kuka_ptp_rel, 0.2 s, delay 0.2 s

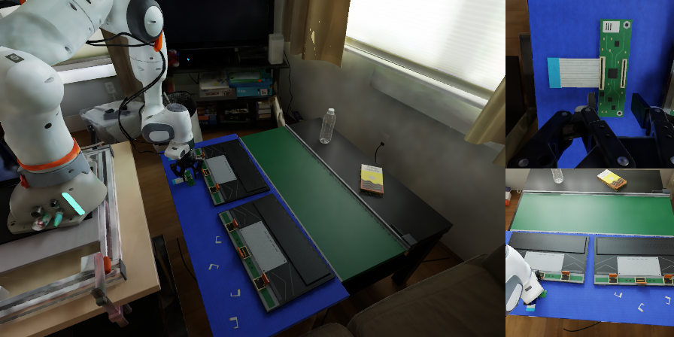R joints 39 66 8 -119 50 187 81, 327 266 47, -2 1 -100, 100 2 -2, 46. Camera 236 -642 856, 30 69 -66, 92 -40 0

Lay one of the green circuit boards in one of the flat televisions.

PTP_REL {A1 -0.01, A2 0.06, A3 0.02, A4 0.06, A5 0.10, A6 -0.06, A7 -0.04}
GRIP(45.3)
